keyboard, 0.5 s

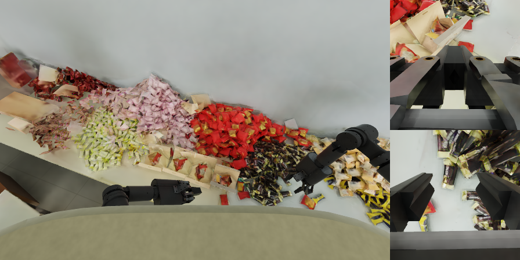R 453 755 299, -6 100 -2, -36 -1 93, 50. L 14 712 252, 72 64 25, 33 0 -94, 0. Base. Camera 865, 1 77 64, 100 -1 0

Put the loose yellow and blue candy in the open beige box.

R> d123 f27 s19 q5 l3 z3
